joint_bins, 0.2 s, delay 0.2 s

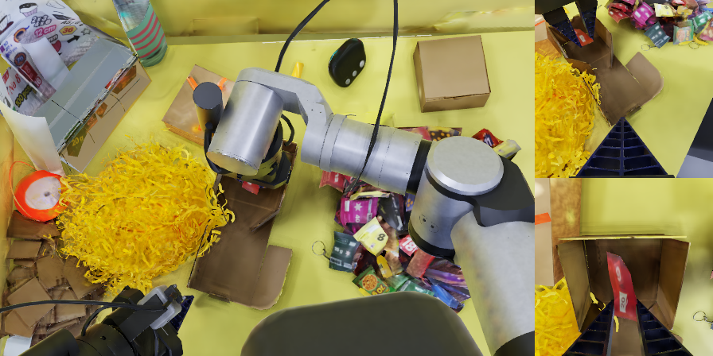R joints -73 -15 66 -63 -66 80 -3, 368 17 48, 0 0 -100, -42 -91 0, 28. L joints 35 40 -6 -138 62 49 141, 192 137 99, 39 -63 -67, -85 -52 0, 0. Camera 146 26 1122, 20 -3 -98, -15 -99 0

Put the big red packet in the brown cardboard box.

130 131 129 135 129 124 125 37 128 128 128 128 128 128 128 0
